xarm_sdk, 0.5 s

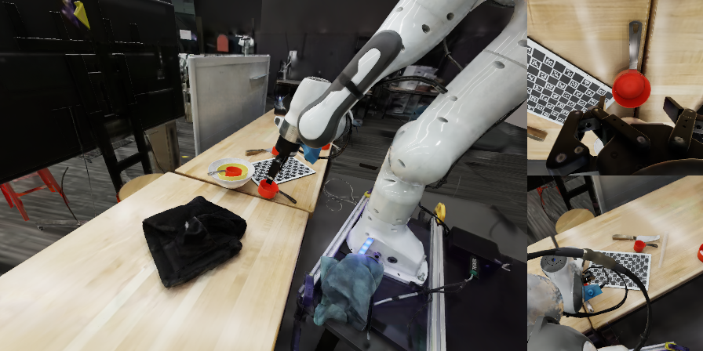R 360 42 82, 25 6 -97, -25 97 -1, 89. Camera 32 588 474, 48 -71 -52, -80 -60 8
arm.set_servo_cartesian([359.8, 42.4, 82.2, -179.5, 14.8, -165.7])
arm.set_gripper_position(850)

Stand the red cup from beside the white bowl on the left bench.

arm.set_servo_cartesian([370.3, 46.8, 39.9, -180.2, 15.2, -164.7])
